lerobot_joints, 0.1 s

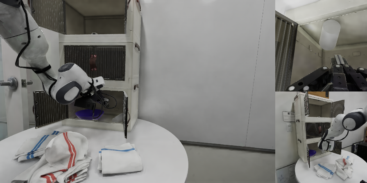R joints 21 64 -19 -87 49 196 -13, 819 -47 155, 71 -29 -64, 37 93 0, 1. Camera 47 -354 347, 98 16 -12, 16 -99 3
{"j1.pos": 21.2, "j2.pos": 63.5, "j3.pos": -19.4, "j4.pos": -87.2, "j5.pos": 49.5, "j6.pos": 195.9, "j7.pos": -12.8, "grip.pos": 1}

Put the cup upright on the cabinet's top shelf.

{"j1.pos": 21.6, "j2.pos": 65.7, "j3.pos": -21.7, "j4.pos": -84.6, "j5.pos": 50.5, "j6.pos": 195.0, "j7.pos": -11.8, "grip.pos": 0}
